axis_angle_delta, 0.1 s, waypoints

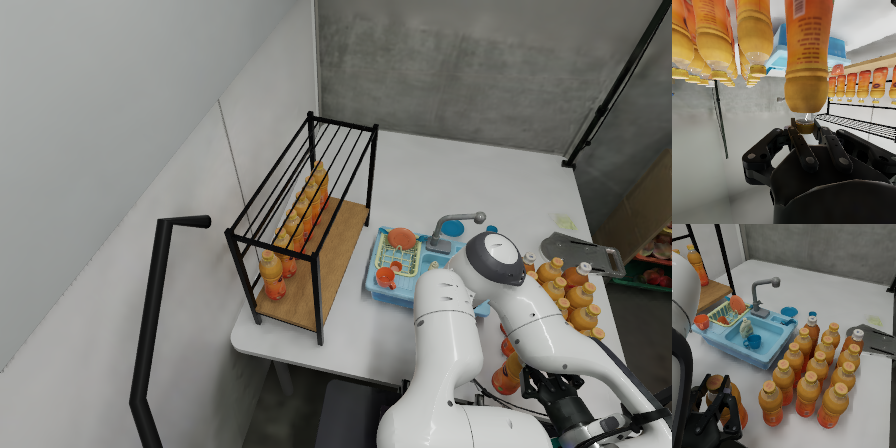R 251 -223 301, 94 30 -15, -29 96 3, 32. Camera -149 173 1152, 65 9 -76, 13 -99 0

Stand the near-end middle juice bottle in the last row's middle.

position: -1.1 -2.6 -0.5; rotation: -0.93 -0.03 0.38 1.5; gripper: 0.0
